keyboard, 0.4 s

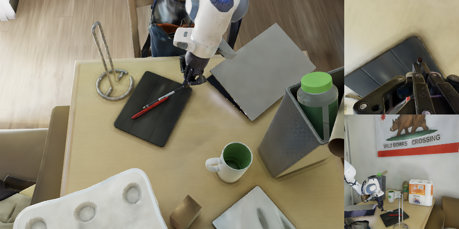R 48 905 587, -22 97 -12, 51 1 -86, 6. Camera 974, 0 89 46, 100 0 0

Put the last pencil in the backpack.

> d8 r21 w42 i4 e6 l2 x5
